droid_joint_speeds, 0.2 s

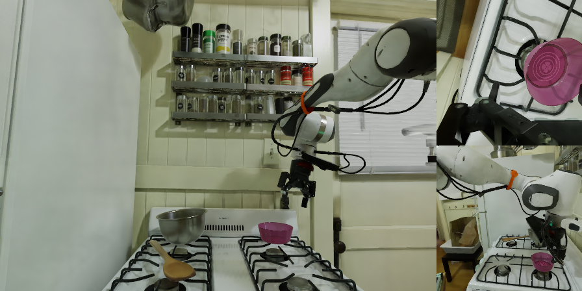R joints -12 21 -13 -95 20 111 -20, 615 -197 147, 5 25 -97, 23 94 25, 87. Camera 60 535 278, 81 -58 9, -58 -81 2

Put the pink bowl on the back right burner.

[0.02, 0.00, -0.02, 0.00, 0.01, 0.00, 0.00, 0.00]
